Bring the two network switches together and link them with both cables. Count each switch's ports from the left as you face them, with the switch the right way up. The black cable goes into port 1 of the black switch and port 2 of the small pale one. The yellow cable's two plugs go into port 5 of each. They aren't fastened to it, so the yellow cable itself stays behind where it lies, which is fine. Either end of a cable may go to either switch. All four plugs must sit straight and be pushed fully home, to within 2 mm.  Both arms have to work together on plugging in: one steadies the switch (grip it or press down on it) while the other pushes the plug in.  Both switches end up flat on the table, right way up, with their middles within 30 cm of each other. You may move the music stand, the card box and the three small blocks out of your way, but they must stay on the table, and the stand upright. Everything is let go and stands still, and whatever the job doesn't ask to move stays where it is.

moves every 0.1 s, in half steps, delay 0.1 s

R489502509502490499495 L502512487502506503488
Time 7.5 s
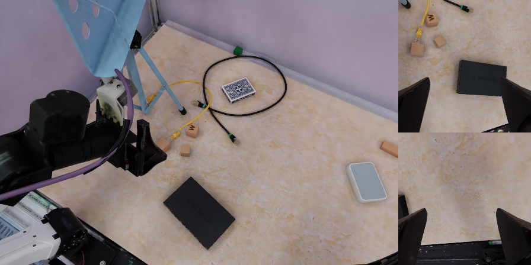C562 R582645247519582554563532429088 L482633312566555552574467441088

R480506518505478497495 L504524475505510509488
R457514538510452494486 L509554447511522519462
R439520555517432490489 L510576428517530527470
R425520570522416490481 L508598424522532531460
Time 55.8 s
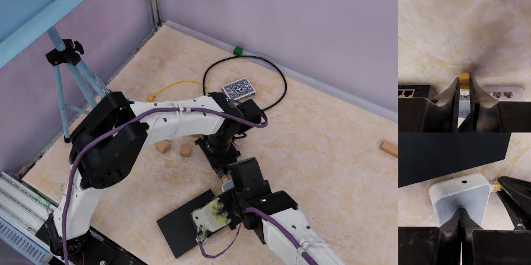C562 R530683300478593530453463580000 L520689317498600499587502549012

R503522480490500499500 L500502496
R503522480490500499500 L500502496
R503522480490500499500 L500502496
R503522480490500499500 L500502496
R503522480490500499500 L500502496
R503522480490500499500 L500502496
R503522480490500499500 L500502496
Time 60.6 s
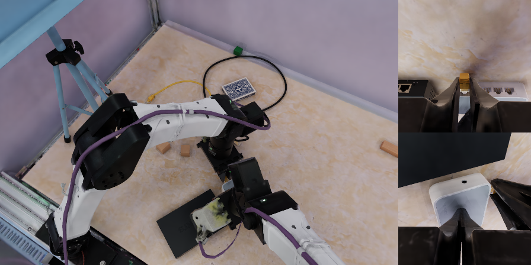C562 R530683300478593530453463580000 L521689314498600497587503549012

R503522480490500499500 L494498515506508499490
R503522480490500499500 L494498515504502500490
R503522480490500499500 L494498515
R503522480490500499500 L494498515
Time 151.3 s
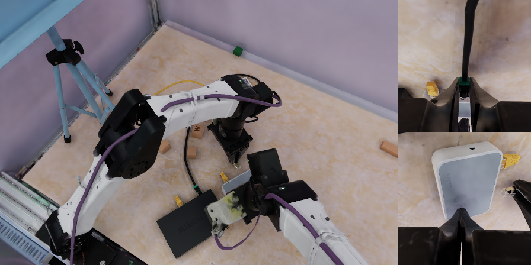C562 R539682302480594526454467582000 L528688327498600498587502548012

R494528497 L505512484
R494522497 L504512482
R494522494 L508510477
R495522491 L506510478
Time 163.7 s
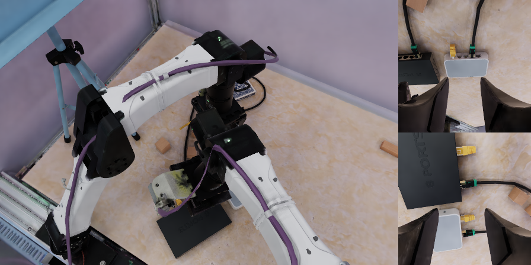C562 R506664297463592493456489589058 L520659329502600502587497549040

R502506499
R502508499
R502508499
R502508499
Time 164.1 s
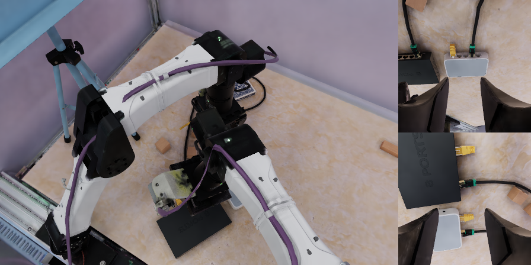C562 R506663298462592493456489589058 L521659329503600501587497549040

R502508499
R502508499
R502508499
R502506499
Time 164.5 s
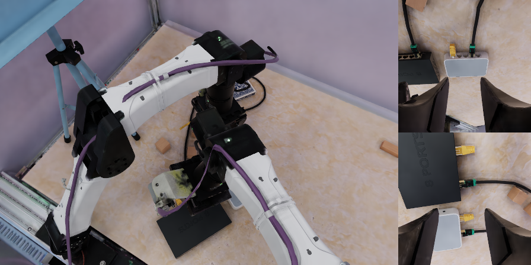C562 R506663298463592493456489589058 L521659329503600501587497549040

R502506499
R502506499
R502506499
R501506497
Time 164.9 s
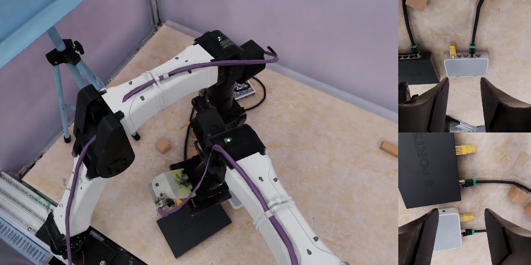C562 R506663298463593493456489589058 L521659329503600501587497549040

R501506497
done
